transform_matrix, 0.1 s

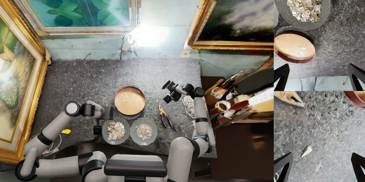R 531 -186 94, 21 40 -89, 55 71 45, 89. L 299 196 248, 28 1 -96, -1 100 0, 89. Camera -48 -11 1160, 48 3 -88, 5 -100 0
right matrix: -0.809 0.550 0.206 0.531 0.583 0.706 0.403 -0.186 0.076 0.446 -0.892 0.094; gripper: 0.089
left matrix: -0.959 -0.013 0.282 0.299 -0.012 1.000 0.005 0.196 -0.282 0.002 -0.959 0.248; gripper: 0.089

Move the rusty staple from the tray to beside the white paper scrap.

right matrix: -0.901 0.411 0.138 0.541 0.432 0.822 0.370 -0.102 0.039 0.393 -0.919 0.093
